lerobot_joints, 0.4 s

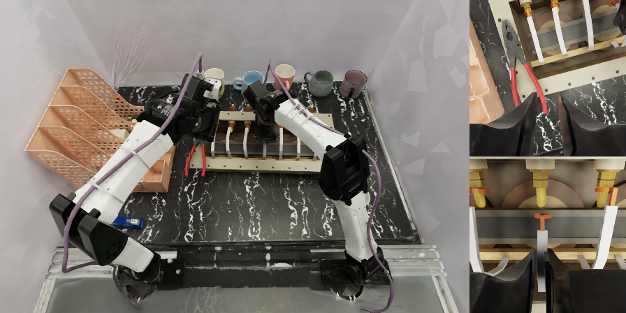R joints 33 130 120 -63 13 34, 417 -53 97, 37 -3 -93, -5 -100 2, 10. L joints -29 90 94 -54 -8 -10, 343 125 249, 62 -19 -76, -29 -96 0, 22. Camera -94 31 847, 51 2 -86, 1 -100 -2
{"right_j1.pos": 32.8, "right_j2.pos": 130.0, "right_j3.pos": 120.1, "right_j4.pos": -62.8, "right_j5.pos": 13.2, "right_j6.pos": 34.4, "right_grip.pos": 10, "left_j1.pos": -29.4, "left_j2.pos": 90.3, "left_j3.pos": 93.9, "left_j4.pos": -54.5, "left_j5.pos": -8.3, "left_j6.pos": -9.6, "left_grip.pos": 24}

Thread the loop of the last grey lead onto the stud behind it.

{"right_j1.pos": 32.8, "right_j2.pos": 129.4, "right_j3.pos": 119.6, "right_j4.pos": -63.0, "right_j5.pos": 11.8, "right_j6.pos": 33.5, "right_grip.pos": 0, "left_j1.pos": -29.4, "left_j2.pos": 90.3, "left_j3.pos": 93.9, "left_j4.pos": -54.5, "left_j5.pos": -8.3, "left_j6.pos": -9.6, "left_grip.pos": 25}
